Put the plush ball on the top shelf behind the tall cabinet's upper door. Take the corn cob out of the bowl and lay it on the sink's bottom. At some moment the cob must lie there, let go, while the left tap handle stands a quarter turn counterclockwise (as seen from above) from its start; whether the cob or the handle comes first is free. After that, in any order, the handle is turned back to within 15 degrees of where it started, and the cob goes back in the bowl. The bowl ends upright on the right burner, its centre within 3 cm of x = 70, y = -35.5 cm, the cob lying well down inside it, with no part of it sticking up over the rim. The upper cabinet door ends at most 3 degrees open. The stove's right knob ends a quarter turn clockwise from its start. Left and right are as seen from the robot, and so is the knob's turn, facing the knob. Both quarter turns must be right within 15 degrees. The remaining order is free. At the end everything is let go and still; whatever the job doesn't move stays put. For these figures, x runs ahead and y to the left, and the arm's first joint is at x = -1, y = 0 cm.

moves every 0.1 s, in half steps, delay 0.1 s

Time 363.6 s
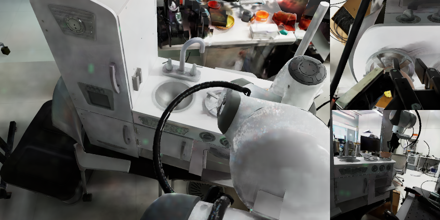C553 R577677359515595528405506530030e517567247

R471586427463472479500
R486582430462472478500
R495580432459472475500
R503576431459474475500
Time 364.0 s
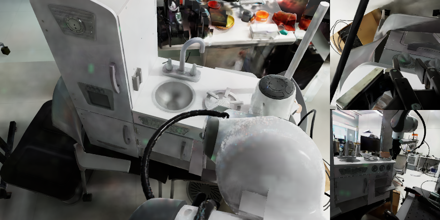C553 R571691345520597511402518513030e514567248

R509574431458474472500
R510562442463478476500
R510550452469480478500
R510528475481488485500
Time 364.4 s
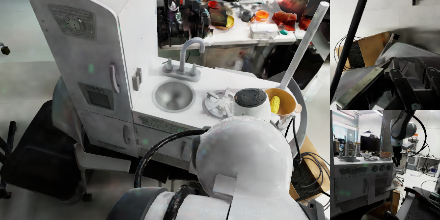C553 R570703334529596494404529495030e511570252

R512510491491494488500
R512498501496496492500
R512492504498498493500
R511492506499498494500
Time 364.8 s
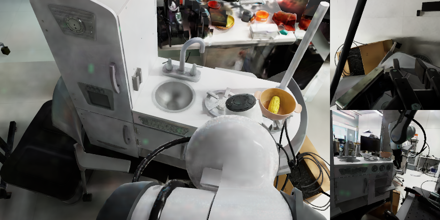C553 R570706331532594490406531490030e509571254

R508492506499498494500
R507492508
R504494508
R502496507
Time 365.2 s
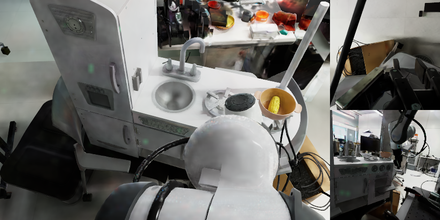C553 R571705331534593490406533489030e509571254

R502500504
hold
hold
hold
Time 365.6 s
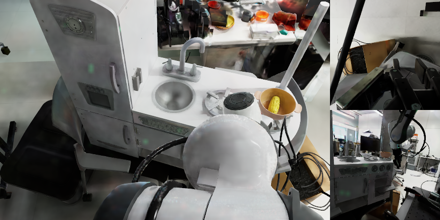C553 R571705332535593490406534489030e509571254

hold
hold
hold
hold
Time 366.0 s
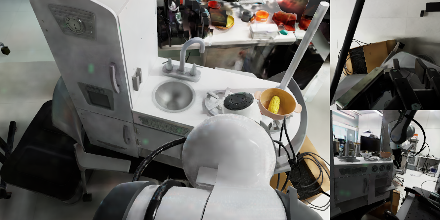C553 R572705332535593490407534489030e508572255

hold
R504506485492496497500
R507514472486492492500
R513526451474484485500
R515536436468480480500
R520540426463476476500
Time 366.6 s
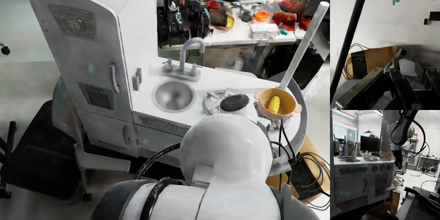C553 R573707328540590484409537482030e507573256

R523538422460474473500
R529530424460474473500
R533524426460474473500
R536516432461474472500
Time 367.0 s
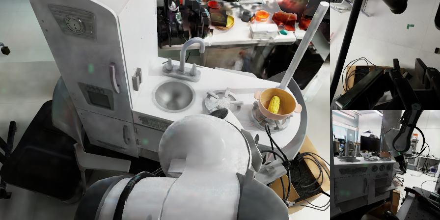C553 R578711317554579472418543462030e502577260

R538512433461474472500
R538504438462474470500
R540498443464472469500
R541494451465472470500
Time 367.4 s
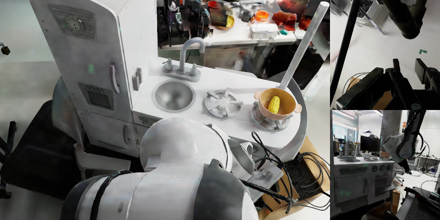C553 R583712310568566467429545445030e496581264

R540490455465470470500
R541486461465470470500
R541484464466470468500
R539480473466470468500
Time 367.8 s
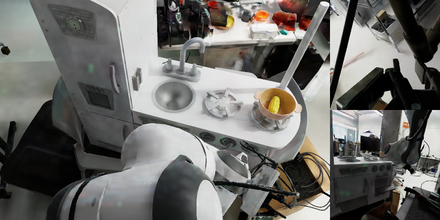C553 R590710304582548468446544428030e489587267

R536478480466468468500
R533476488469466468500
R531474494469466468500
R527474498469466468500
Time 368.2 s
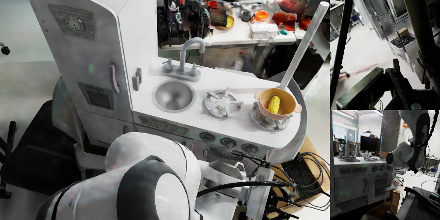C553 R597705303594526478470538413030e480595269

R526476503469466468500
R521476509471464469500
R516478515472462471500
R511478521472462471500
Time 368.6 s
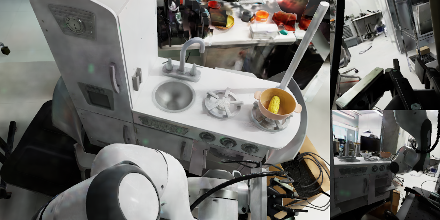C553 R601700307600508494492528404030e472604270

R507482523474462472500
R502486527473460473500
R498488529473460473500
R491492531474460475500
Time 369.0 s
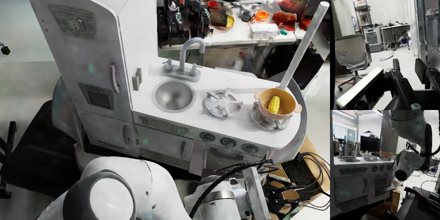C553 R602695315599494516517515403030e465614269

R486496534476458476500
R480502535475458477500
R476506537476458479500
R470510535475458480500
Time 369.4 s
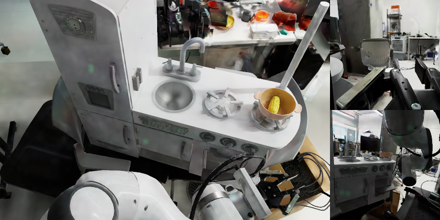C553 R599693325591485540540500408030e459624268

R467516535476456481500
R460526532475456483500
R456534527474456485500e486542489
R448544520474456487500e491532493
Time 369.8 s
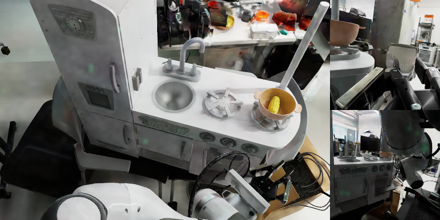C553 R592693335576481563561485422030e455633265

R448550515475458490500
R444554510473458492500
R442556505474460495500e497514498
R461546492478472495500e503500502
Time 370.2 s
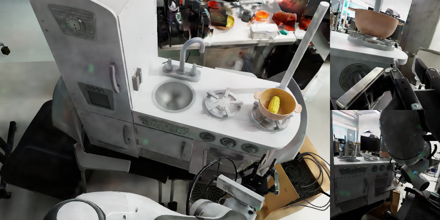C553 R582698344556485582577473442030e453637264

R469544481481478498500
R477540474483484499500
R481540472484484500500e511484511
R485538470486488502500e514480514
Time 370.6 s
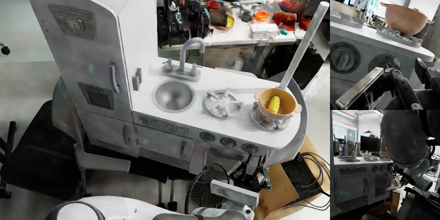C553 R574703348543490590584467457030e453639263

R496534466489492501500
R504530465490496503500
R507526465490498503500e522468520
R509524466490500503500e524466521
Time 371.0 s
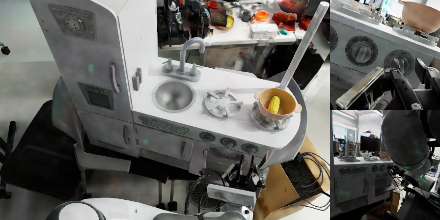C553 R568706349532495594587463468030e453639264

R512524466492502504500
R512522466492502504500
R512518466495504503500
R516514464495506503500e521462519
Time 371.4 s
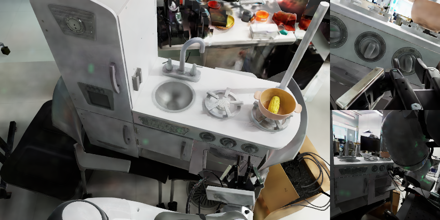C553 R566709350527498596589462474030e453639264

R520512462496508505500e521462519
R524510463496510505500
R525508461496512505500
R525508461499512504500
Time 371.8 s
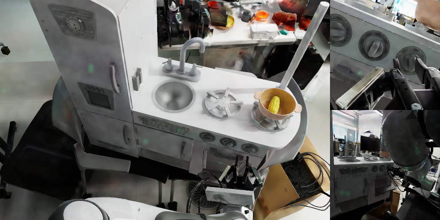C553 R565709350525499597589461476030e454639265

R524508463499512504500
R522504469499510504500
R512500481499508502500
R503496492
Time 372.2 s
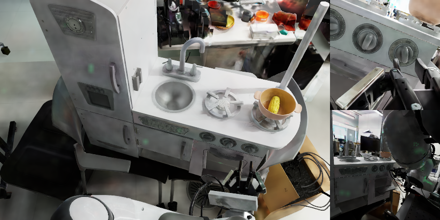C553 R568711345529500596589463473030e455637266

R497496500
R496498502
hold
R500504500
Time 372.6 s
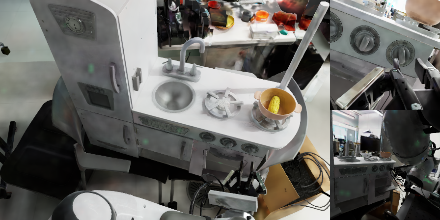C553 R568710345531500595588463471030e456633267

R502506501
R502506501
R502504501
R502504501
R502504501
R502504501
R506506515498500496500
R511508529498500493500
R515508540
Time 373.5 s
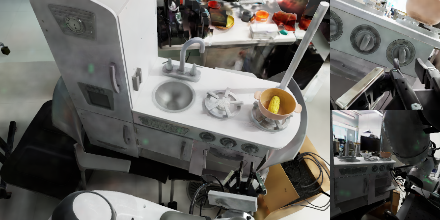C553 R568710345531500595588463472030e456633267

R520506546
R523502546e527504521
R522500540e527500521
R520500536
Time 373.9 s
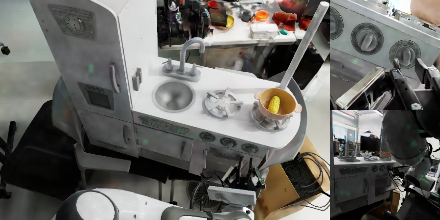C553 R569711350530500596588460473030e458635268

R517498526
R513498526
R511498524
R512498527
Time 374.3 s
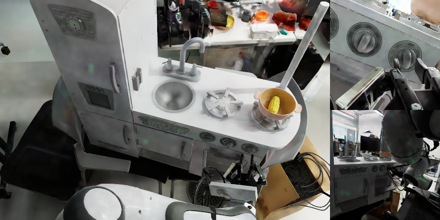C553 R570711353530500595588460473030e460635270

R511498524
R512498520
R512498514
R510498510
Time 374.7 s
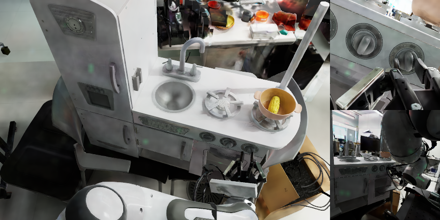C553 R571711355530500595588460473030e461635271

R508498509
R508498509500502500470
R505498509500500500470
R505500507500500500473
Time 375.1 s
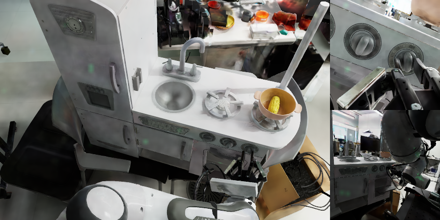C553 R571711355530500595587460472022e461635271

R502502504500500500482
R498504506500498500488
R498504506500498500488
R498504506500498500488
R498504506
R498504506
R498504506
R498504506
R498504506
R498504506
R498504506
R498504506
R498504506
R498504506
R498504506
R498504506
R498504506
R498504506
R498504506
R498504506
R498504506
R499504504503498510490
R499504504505498519490
R499504504510498533490
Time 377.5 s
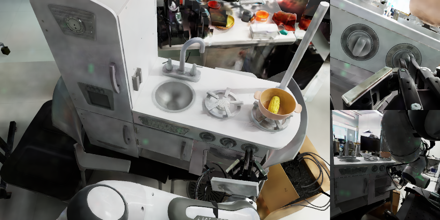C553 R572711355531500595587460472012e461635271

R499502504514498544490
R499502504516498554490
R500502503518498558490
R502502504520500559490e529466518
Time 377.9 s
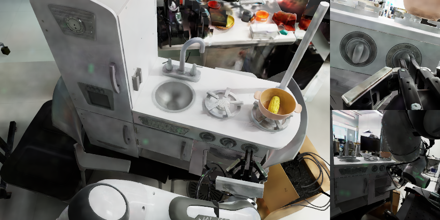C553 R572711355530500595593479470012e462634271

R502500504520500559490e528468517
R502500504520500559490
R502500504520500559490
R502500504521500560490
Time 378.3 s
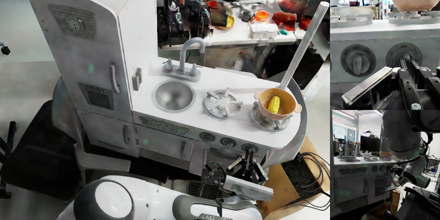C553 R572711355530501595595506470012e464631273

R502500504521502560490e529468515
R502500504520502562490e526472513
R502498504521502560490
R502498504520500559490
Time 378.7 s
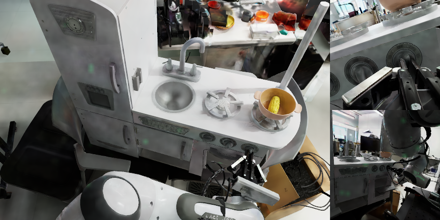C553 R572711355530501595590534471012e466629274

R503498502520500559490
R503498502521500560490e526474513
R503498502520502562490e523478510
R503498502521502560490
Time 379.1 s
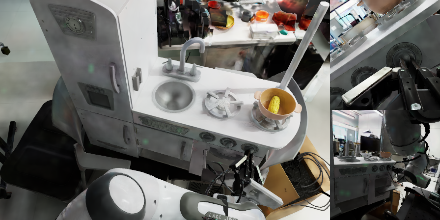C553 R572711356530501596578558475012e468627275

R503498502520502559490
R505498504520502559490
R505496504521502560490e523478510
R505496504518502555490e515486507
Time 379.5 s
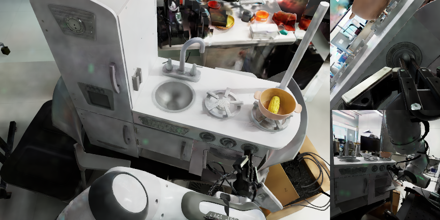C553 R572711356530501596559578481012e469626275

R505496504516502548490
R506496502512502533490
R506496502508502522490e509494505
R506496502506502512490
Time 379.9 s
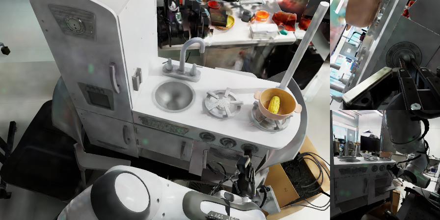C553 R571711356530501596543589486012e470625275

R506496502505502509490
R506496502505502507490
R506496502505502507490
R506496502503502505490
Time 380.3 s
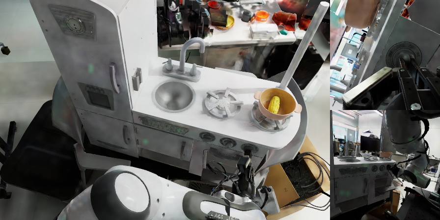C553 R571711356530501596541590486012e470625275

R506496502503502505490
R506496502503502505490
R506496502503502505490
R506496502503502505490
R506496502503502505490
R506496502503502505490
R503500502503502505490
R502502501503502505490
R502502501503502505490e494512498
R502502501503502505490e494512498
R502502501503502505518
R502502501503502505518
R502502501503502505518
R501502498505502504510
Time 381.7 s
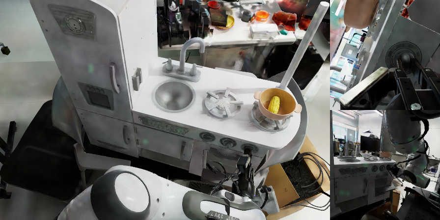C553 R571712356530501595540591487024e470625275

R501500496
R499500494
R497502495
R492500497
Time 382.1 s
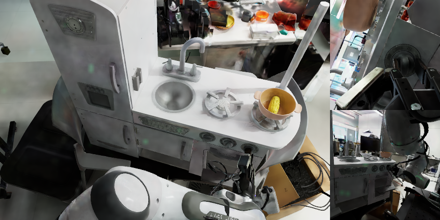C553 R573712356531500595538592488030e469626275

R491500498
R491500498
R493498499
R497498498
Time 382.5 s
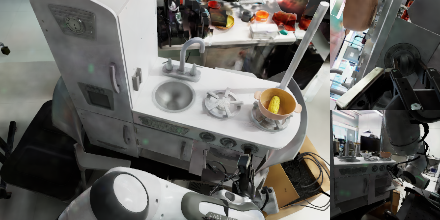C553 R572712356531500595538592488030e469627275

R495498483
R492498471
R482498445
R474496426e455508473
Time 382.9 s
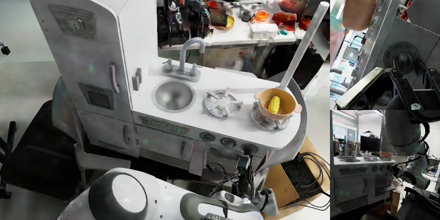C553 R572712354531500595538592487030e468627275

R471492427e452510470
R471490434
R478490457
R487492474
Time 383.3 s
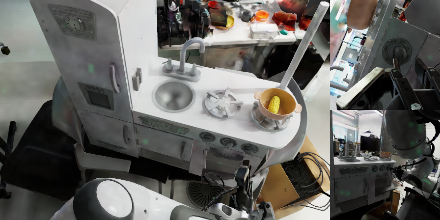C553 R569713346532501595538592487030e463628272

R494492488
R498492496
R497494498
R497494498
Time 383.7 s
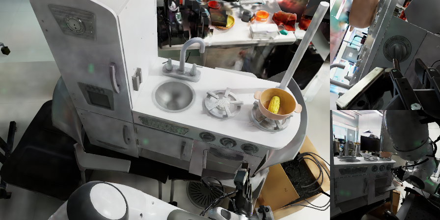C553 R568712343532501595538591487030e461628270

R500496497
R500498497
hold
hold
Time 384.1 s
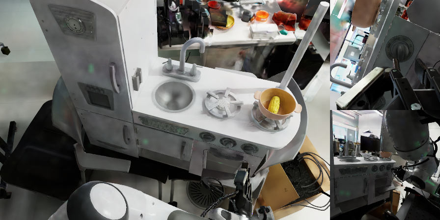C553 R567711343531500595538592488030e461628270

hold
hold
hold
hold
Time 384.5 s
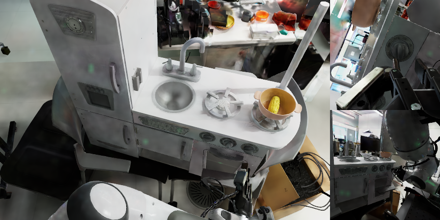C553 R567712343530500595538592488030e461628270

hold
hold
hold
hold
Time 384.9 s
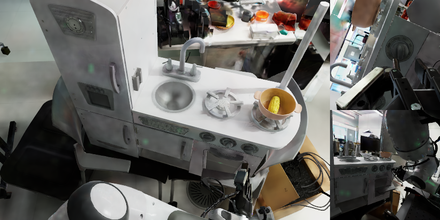C553 R567711343530500595538592488030e461628270

hold
hold
hold
hold
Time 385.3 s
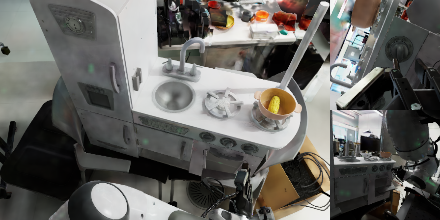C553 R568712342531500595538592488030e461628270

done
